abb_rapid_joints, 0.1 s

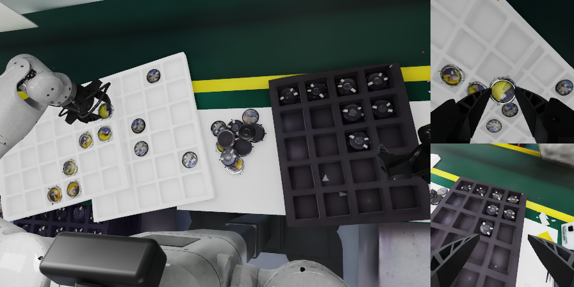R joints -9 39 -13 -127 58 31 26, 263 -415 146, 54 20 -82, 38 -92 2, 89. L joints 12 -15 3 -96 -171 13 76, 376 390 89, 0 3 -100, 81 -58 -2, 52. Camera 143 -197 865, 15 27 -95, 4 -96 -27
T_ROB_R: MoveAbsJ [-9.3,39.1,-12.9,-126.6,57.7,30.8,25.6], vmax, fine, tool0;
T_ROB_R: g_MoveTo 89.1;
T_ROB_L: MoveAbsJ [11.7,-15.2,2.8,-96.1,-170.5,13.2,75.9], vmax, fine, tool0;
T_ROB_L: g_MoveTo 52.4;

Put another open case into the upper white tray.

T_ROB_L: MoveAbsJ [12.1,-13.8,2.7,-91.6,-171.3,13.4,74.8], vmax, fine, tool0;
T_ROB_L: g_MoveTo 35.6;
